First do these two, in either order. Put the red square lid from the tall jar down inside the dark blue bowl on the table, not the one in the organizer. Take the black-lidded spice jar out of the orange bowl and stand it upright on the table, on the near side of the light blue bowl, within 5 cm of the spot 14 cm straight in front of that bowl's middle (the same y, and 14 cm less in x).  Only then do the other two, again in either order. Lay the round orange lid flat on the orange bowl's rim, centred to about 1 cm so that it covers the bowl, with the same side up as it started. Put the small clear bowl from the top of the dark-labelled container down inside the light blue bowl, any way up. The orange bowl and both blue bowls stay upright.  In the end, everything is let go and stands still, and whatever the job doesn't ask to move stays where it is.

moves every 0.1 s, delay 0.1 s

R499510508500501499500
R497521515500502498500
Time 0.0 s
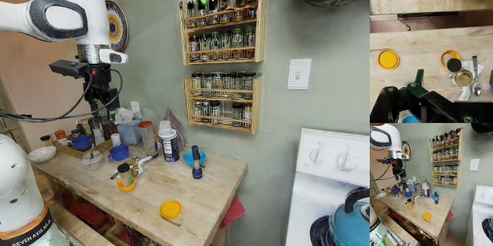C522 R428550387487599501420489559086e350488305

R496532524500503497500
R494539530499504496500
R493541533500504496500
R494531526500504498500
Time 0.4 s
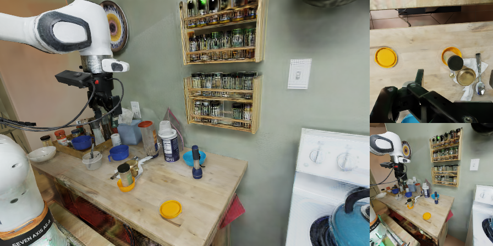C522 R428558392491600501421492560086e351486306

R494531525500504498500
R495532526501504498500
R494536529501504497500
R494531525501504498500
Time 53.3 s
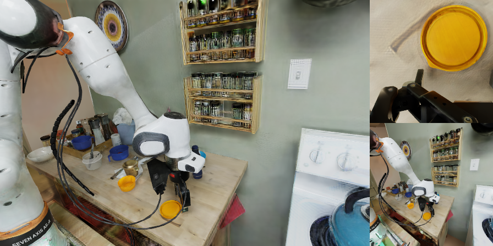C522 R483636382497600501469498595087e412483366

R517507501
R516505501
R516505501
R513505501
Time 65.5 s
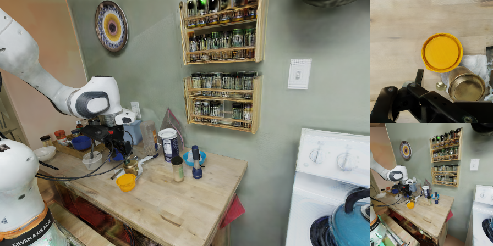C522 R422605415497600502420496560086e373474330

R506493492498502497500
R505498492497502497500
R505499492497502498500
R505499492497502498500
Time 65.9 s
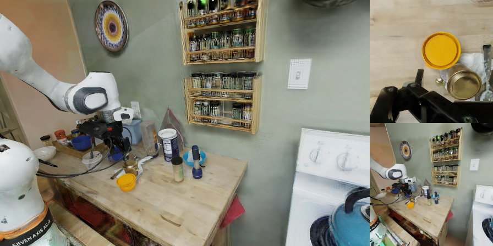C522 R422602414497600503420496559086e371474326

R505498494498502498500
R503498497
R501497499
R500498500
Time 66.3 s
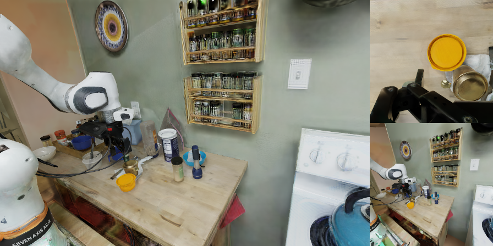C522 R423602413499600500421499561086e371474326

hold
hold
hold
hold
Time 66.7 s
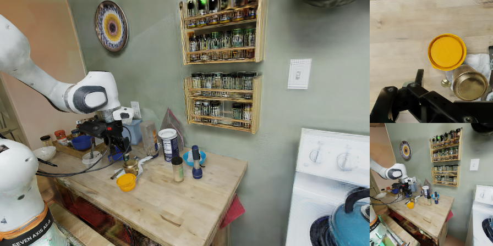C522 R423602413500600500421499561086e370475326

hold
hold
hold
hold
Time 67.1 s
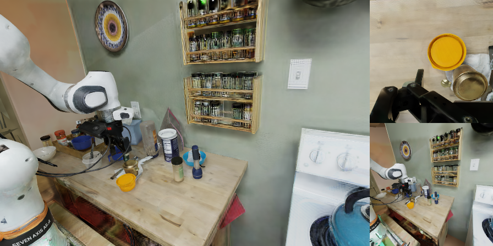C522 R423602413500600501421499561086e370475326

hold
hold
hold
hold
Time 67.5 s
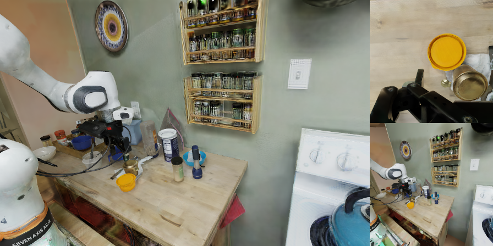C522 R423602413500600501421499561086e370475326

hold
hold
hold
